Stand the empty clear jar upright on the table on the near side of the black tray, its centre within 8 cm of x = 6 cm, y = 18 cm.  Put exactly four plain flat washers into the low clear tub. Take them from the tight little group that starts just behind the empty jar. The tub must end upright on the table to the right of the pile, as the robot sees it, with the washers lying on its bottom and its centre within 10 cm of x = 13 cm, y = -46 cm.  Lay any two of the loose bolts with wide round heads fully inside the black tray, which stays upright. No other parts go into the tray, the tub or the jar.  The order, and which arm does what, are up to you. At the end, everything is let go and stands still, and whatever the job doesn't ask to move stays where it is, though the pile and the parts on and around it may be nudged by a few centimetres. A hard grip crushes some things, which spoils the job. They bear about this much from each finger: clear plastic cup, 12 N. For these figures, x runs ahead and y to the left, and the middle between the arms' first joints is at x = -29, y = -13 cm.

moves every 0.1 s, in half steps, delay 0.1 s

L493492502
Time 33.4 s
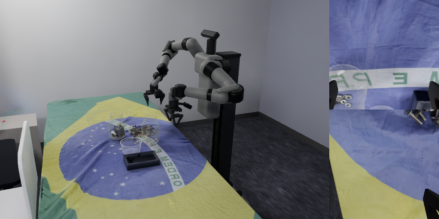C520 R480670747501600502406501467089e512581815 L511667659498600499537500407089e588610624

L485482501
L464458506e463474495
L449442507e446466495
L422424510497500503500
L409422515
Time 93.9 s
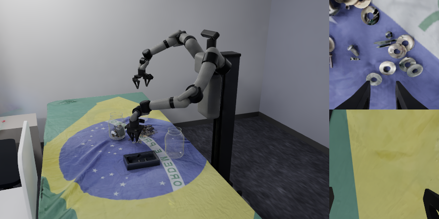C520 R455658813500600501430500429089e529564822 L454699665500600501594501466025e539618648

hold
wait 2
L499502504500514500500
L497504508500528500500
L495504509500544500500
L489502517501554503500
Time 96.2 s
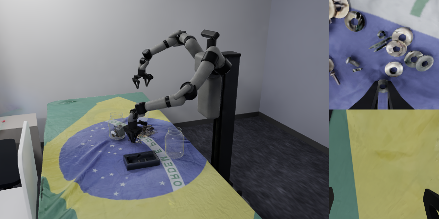C520 R455658813500600501430500429089e529564822 L451701666499600500577501436009e532616654

L506508502
L505508504
L506508502
L506508502
L508510503
L506508502
L506508502
L506508502
L506508502
L506504502
L504498501
L503492503
L500486504
L501484498498500499516
L498482495497500501516
L496486494497498501508
L495488492
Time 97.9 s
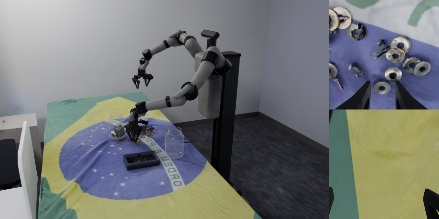C520 R455658813500600501430500429089e529564822 L453700667500600501576501435024e533616653

L496490494
L495490496
L495490496
L493490495
L495492496
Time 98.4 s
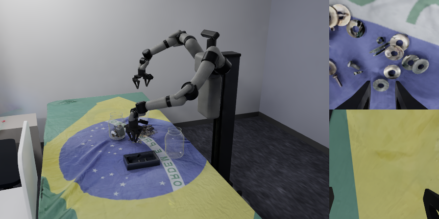C520 R455658813500600501430500429089e529564822 L452700667500600501577501436024e533616653

L497496497
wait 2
L501508503
L502516505
L500520506
L500522506
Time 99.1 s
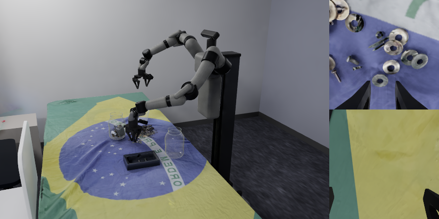C520 R455658813500600501430500429089e529564822 L452700665500600499577499436024e533616653

L496514511
L500510511
L503508510504504500489
L503508510504504500489
L505510508503502499495
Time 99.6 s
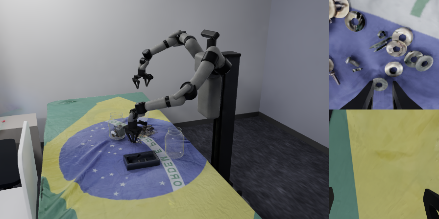C520 R455658813500600501430500429089e529564822 L451701666500600500577500437015e532616654

L504508506
L505508504
L505508504
L505506504
L505506504
L505506504
L505506504
L505506504
L505506504
L505506504
L505506504
L505506504
L505506504
L505506504
L505506504
L505506504
L503500503
L501494503
L501488503500506500500
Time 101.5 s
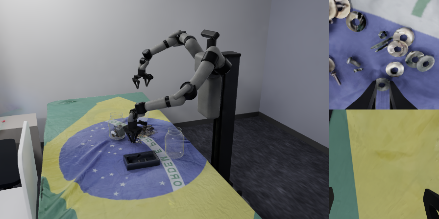C520 R455658813500600501430500429089e529564822 L451701666499600500577501436013e532616654

L501480503500512500500
L506482500500522500500
L508482496497528501500
L508480495497538503510
L510478495499548504510
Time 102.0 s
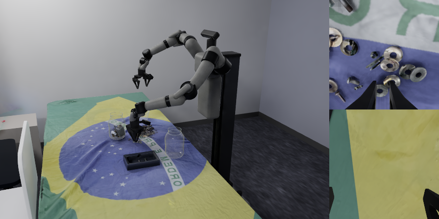C520 R455658813500600501430500429089e529564822 L455701669501600502563501423015e532615654

L504482495499538504507
L497488497499524504500
L490496503499512504500
L489504502
L487504500
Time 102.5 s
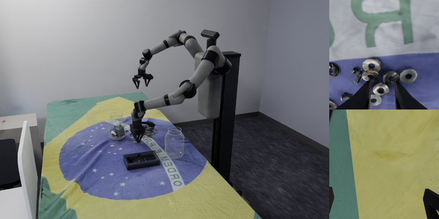C520 R455658813500600501430500429089e529564822 L458701668500600500542500409024e531614655

L494508498
L498506499
L501506498
L503506497
L503506497
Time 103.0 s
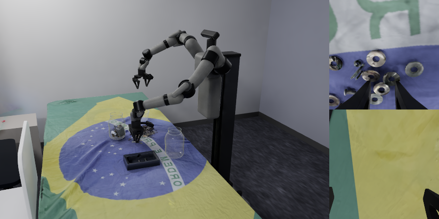C520 R455658813500600501430500429089e529564822 L456701668499600500542501409024e530614656

L503506497
L503506497
L503506497
L503506497
L503506497
L503506497
L503506497
L503506497
L503506497
L501502496
L500496496
L499492497
L497486497
L496478494
L492470493
L492462488
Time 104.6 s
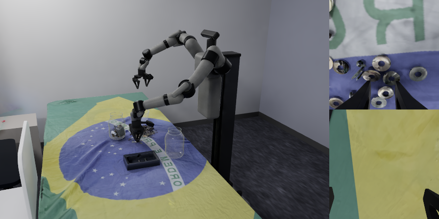C520 R455658813500600501430500429089e529564822 L457701670501600502542502409024e530614656

L488454487
L488458485497492503500
L494466483497484503500
L496476482495460502500
L499482478496442500500
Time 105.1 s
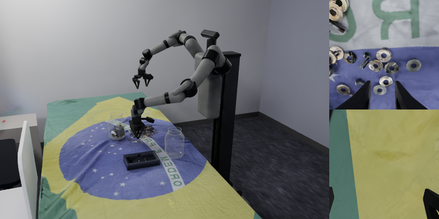C520 R455658813500600501430500429089e529564822 L457695670500600502550502413024e533612652

L504486478497436501500
L511492476496436499500
L514492480496436499500
L511490483498434499500e534518478
L509490486500434500500e526518486
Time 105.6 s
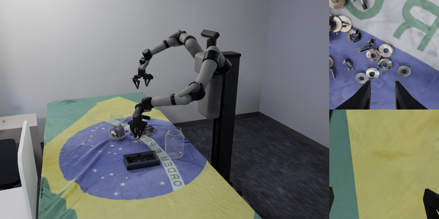C520 R455658813500600501430500429089e529564822 L459694668499600501589501454024e542614644

L511494487501436498500
L511492487499436497500
L510490491500436500500
L508492495500438500500
L508494496501438498500
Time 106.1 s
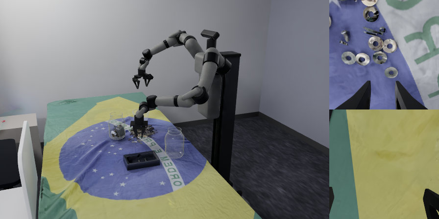C520 R455658813500600501430500429089e529564822 L461694665499600500599501511024e546619643

L503494503503452499500
L499494508504466501500
L497498503502482501500
L496502500502492501500
L494498500
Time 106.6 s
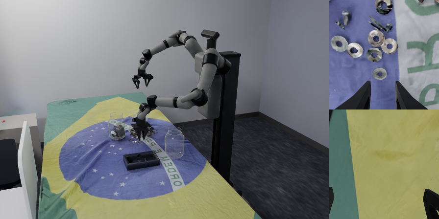C520 R455658813500600501430500429089e529564822 L464697665501600500591499541024e545622645

L492492497
L489486496
L489484496
L489486496
L489486496
L492488497
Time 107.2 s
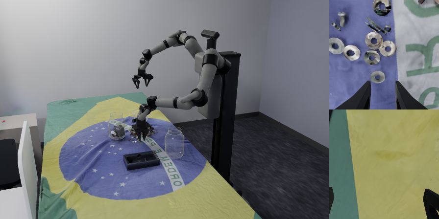C520 R455658813500600501430500429089e529564822 L464698665501600501591498542024e545623646

L494492500
L496494499
L497496501
hold
hold
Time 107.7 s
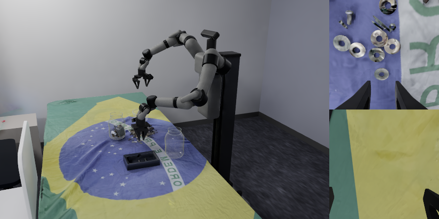C520 R455658813500600501430500429089e529564822 L464697664501600501590499543024e545623646

hold
L501510498
L503520499
L503526499
L506534502
L501528503
L499518502
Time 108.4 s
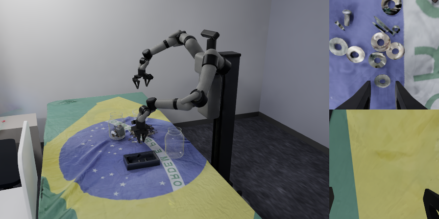C520 R455658813500600501430500429089e529564822 L464701664501600501590499544024e545624647

L499508502
L499506502
L501506503
L502506501
L502506501
L502506501
L502506501
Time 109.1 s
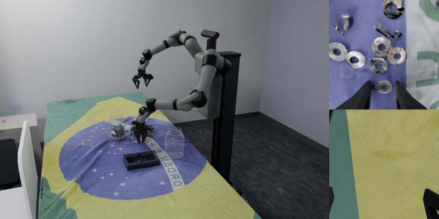C520 R455658813500600501430500429089e529564822 L463702664500600501590500544024e545625647

L502506501
L504506501
L504504500
L503504499
L503504499
L504504500
L504504500500502500488
L504504500500502500488
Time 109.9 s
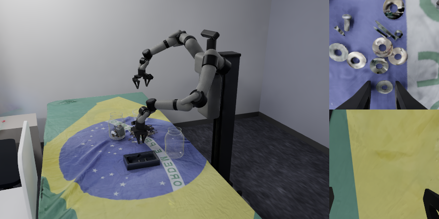C520 R455658813500600501430500429089e529564822 L463702664500600501590500543021e545625647

L504504501501500498494
L504502501
L504502500
L505504498
L504504500499500497507
L504502500
L505504498
L503504497
L503504497
L505504498
L505504498
L505504498
L505504498
L505504498
L505504498
L505504498
L505504498
L503500497
L501494496
L499490497
L497484497
L497478497
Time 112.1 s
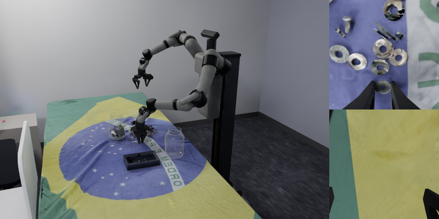C520 R455658813500600501430500429089e529564822 L463702664500600500591500542016e545625647

L495470496
L496456511502502501500
L497446525504506501500
L493442559507514505500
L493446583509518503500
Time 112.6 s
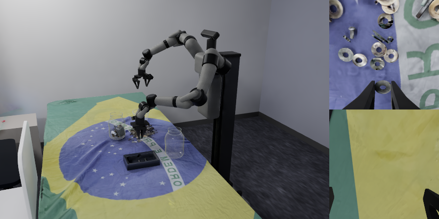C520 R455658813500600501430500429089e529564822 L462694669499600503593500538016e544622647

L493464606510520502500
L489476617509518503500
L488478626509520503500
L487478623509520503500e463496542
L487480621509520503500e463496544
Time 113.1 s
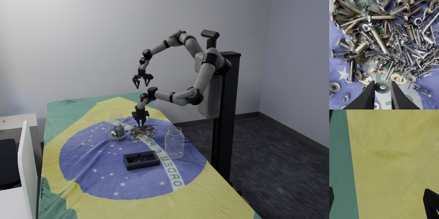C520 R455658813500600501430500429089e529564822 L461688696498599511598499521016e539622652

L484480620511518506500
L482478619510518508500
L486480625511522506500
L490484626509522505500
L487482623509520505500
